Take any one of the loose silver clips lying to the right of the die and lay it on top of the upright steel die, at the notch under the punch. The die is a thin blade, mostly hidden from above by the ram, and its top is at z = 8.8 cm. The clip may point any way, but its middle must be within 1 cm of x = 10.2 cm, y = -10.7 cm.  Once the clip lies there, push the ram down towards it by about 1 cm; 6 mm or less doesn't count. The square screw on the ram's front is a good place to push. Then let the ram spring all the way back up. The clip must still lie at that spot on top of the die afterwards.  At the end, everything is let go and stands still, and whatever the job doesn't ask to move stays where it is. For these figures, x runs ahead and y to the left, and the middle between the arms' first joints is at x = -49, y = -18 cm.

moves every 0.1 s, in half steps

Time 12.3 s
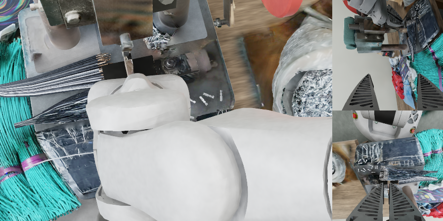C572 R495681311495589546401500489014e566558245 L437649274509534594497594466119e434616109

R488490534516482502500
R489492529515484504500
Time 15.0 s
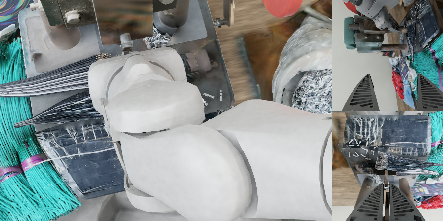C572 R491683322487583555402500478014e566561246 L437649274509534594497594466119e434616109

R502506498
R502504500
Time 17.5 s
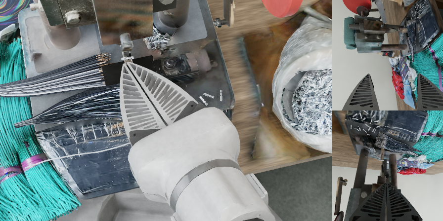C572 R493654309459543580411501454000e581554239 L437649274509534594497594466119e434616109

R502438522517502512500
R497464532509502507500
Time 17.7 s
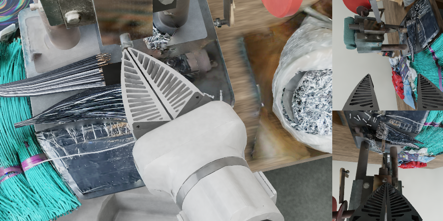C572 R493649311458538582411501454000e583554238 L437649274509534594497594466119e434616109

R493484533504502504500
R493496531e520524496
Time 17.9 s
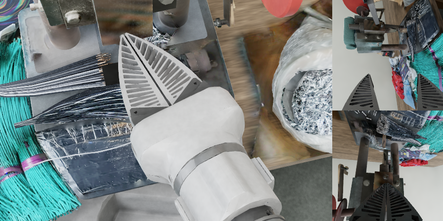C572 R492648314458537583411500455000e584555238 L437649274509534594497594466119e434616109

R498508516e523532493
R505514508
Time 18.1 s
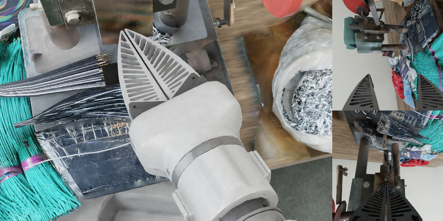C572 R493649315458537583411500455000e586558238 L437649274509534594497594466119e434616109

R498512502
R496512502
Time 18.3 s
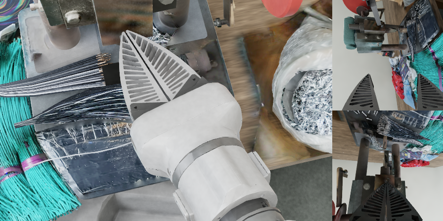C572 R493651315458537583411500455000e586560238 L437649274509534594497594466119e434616109

R496512500e514526497
R498512500e517528494
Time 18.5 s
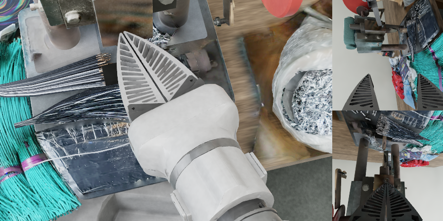C572 R492652315458536583411500455000e587562238 L437649274509534594497594466119e434616109

R502514500
R502514500
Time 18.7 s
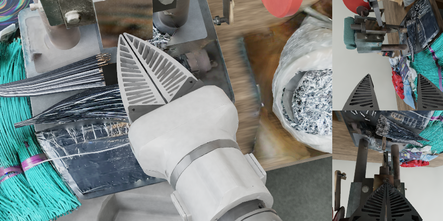C572 R492653315458536583411500455000e588564237 L437649274509534594497594466119e434616109

R502508500
R502504500
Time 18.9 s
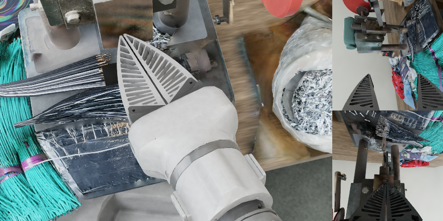C572 R492653315458536583411500455000e588564237 L437649274509534594497594466119e434616109

R502504500
R502504500
R502504500
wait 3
R502496500
R502490500
R502482502
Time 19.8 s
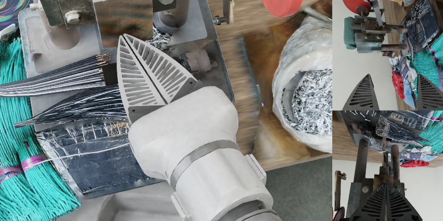C572 R492652315458536583411500455000e588564237 L437649274509534594497594466119e434616109

R502476502e519490486
R504472498e522490484
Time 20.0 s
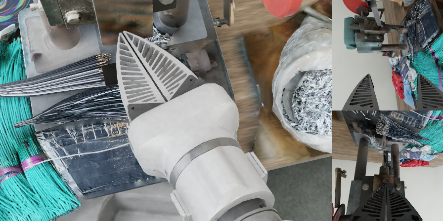C572 R492650315458537583411500455000e589563236 L437649274509534594497594466119e434616109

R507470493
R512466479502500502514
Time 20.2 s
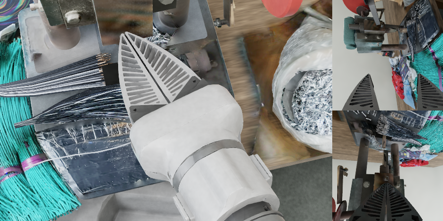C572 R493648313458537583411500455001e591561234 L437649274509534594497594466119e434616109

R522468465502500502510
R539474456500500502527
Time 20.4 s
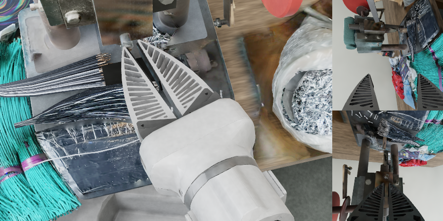C572 R496647308457537583411500454014e594559232 L437649274509534594497594466119e434616109

R551476450500502502520e562494445
R556478458502502502531e573504432
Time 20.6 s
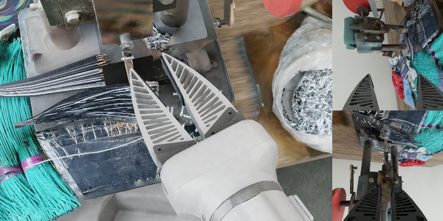C572 R501645303457537582411500454033e600558226 L437649274509534594497594466119e434616109

R564488463500504502522
R548486477500504502511
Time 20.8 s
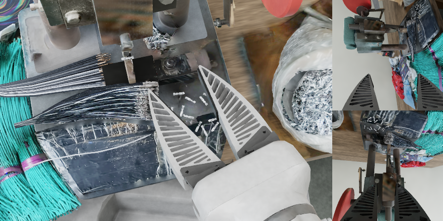C572 R507645299458537583411500455048e606559220 L437649274509534594497594466119e434616109

R529484489e542510445
R512486497e532516458
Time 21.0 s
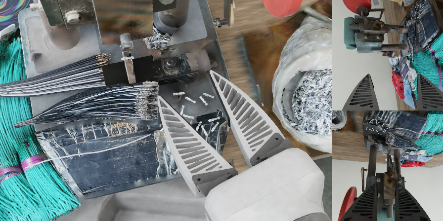C572 R509645298458537583411500455049e609559216 L437649274509534594497594466119e434616109

R508492503
R496490502
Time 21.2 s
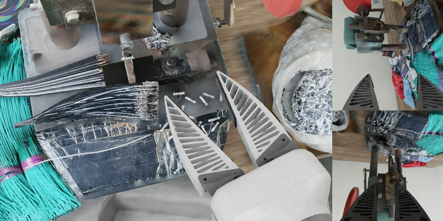C572 R510645298459537583410500455049e610560215 L437649274509534594497594466119e434616109

R494490503
R496490502
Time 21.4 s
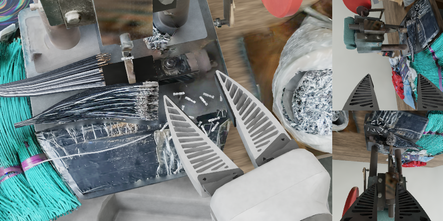C572 R510644298459537583411500455049e610560215 L437649274509534594497594466119e434616109

R496492502
R498494502
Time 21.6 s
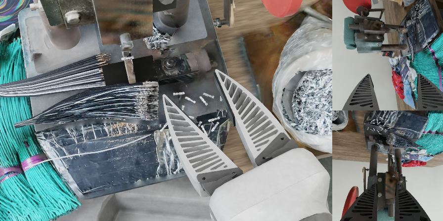C572 R510644298458537583411500455049e610560215 L437649274509534594497594466119e434616109

R498496502
hold
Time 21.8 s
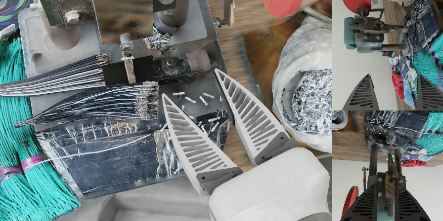C572 R510644298458537583411500455049e610560215 L437649274509534594497594466119e434616109

hold
hold
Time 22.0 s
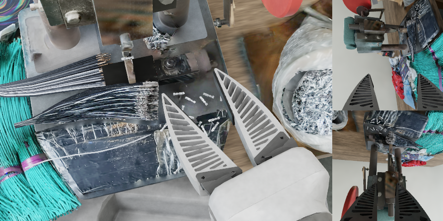C572 R510644298458536583411500455049e610560215 L437649274509534594497594466119e434616109

hold
hold
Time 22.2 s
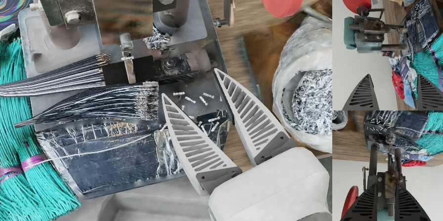C572 R510644298458536583411500455049e610560215 L437649274509534594497594466119e434616109

hold
hold
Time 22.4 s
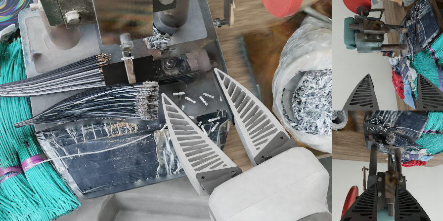C572 R510644298458536583411500455049e610560215 L437649274509534594497594466119e434616109

hold
hold
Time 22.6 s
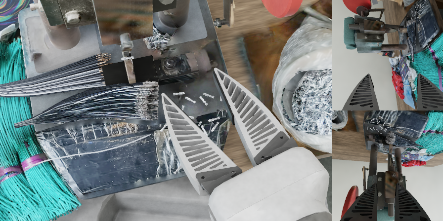C572 R510644298458536583411500455049e610560215 L437649274509534594497594466119e434616109

hold
hold
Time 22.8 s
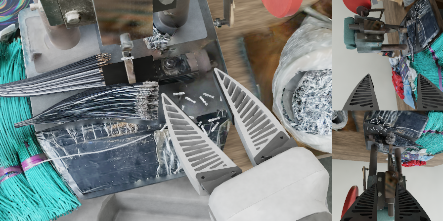C572 R510644298458536583411500455049e610560215 L437649274509534594497594466119e434616109

done
